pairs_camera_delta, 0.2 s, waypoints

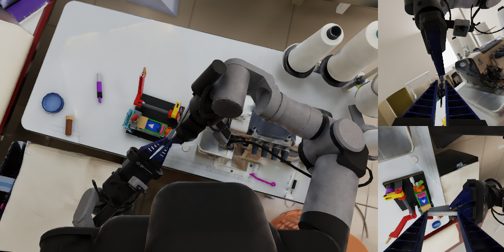R -35 23 924, -39 41 83, -38 74 -55, 53. L -61 46 928, 72 -66 -19, 68 63 37, 15. Camera 1159, 0 -18 -98

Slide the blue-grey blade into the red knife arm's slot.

R: position x=+1 y=+0 z=+0 rotation rx=-0.1 ry=+0.0 rz=-0.3 grip=-40 | L: position x=+7 y=-5 z=-2 rotation rx=-0.5 ry=-0.7 rz=+0.1 grip=-1
